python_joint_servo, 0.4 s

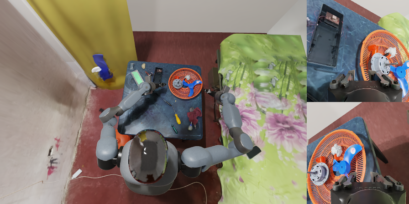R joints -18 27 -25 65 103 -41 -2, 604 -441 116, 54 32 -78, -17 -87 -47, 33. L joints 16 -73 26 -66 -102 30 -26, 646 -77 86, 46 -56 -69, -5 -79 61, 33. Camera 29 -10 1380, 32 2 -95, 8 -100 1
right.servo_j([-0.321, 0.475, -0.437, 1.129, 1.800, -0.723, -0.029])
right.gripper.move(0.033)
left.servo_j([0.280, -1.278, 0.458, -1.149, -1.785, 0.521, -0.454])
left.gripper.move(0.033)

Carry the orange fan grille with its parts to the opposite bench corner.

right.servo_j([-0.205, 0.522, -0.585, 1.023, 1.847, -0.725, -0.054])
right.gripper.move(0.032)
left.servo_j([0.200, -1.338, 0.558, -0.990, -1.856, 0.494, -0.379])
left.gripper.move(0.032)
